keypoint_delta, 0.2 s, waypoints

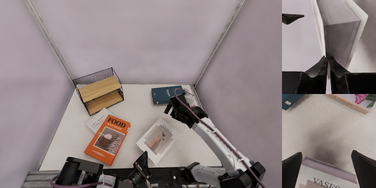R 232 628 375, 22 72 66, 89 13 -44, 88. L 54 719 166, 71 8 70, -6 100 -5, 6. Camera 836, 3 77 64, 100 -3 0

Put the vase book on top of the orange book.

R500500500 L499496499498493503497503503
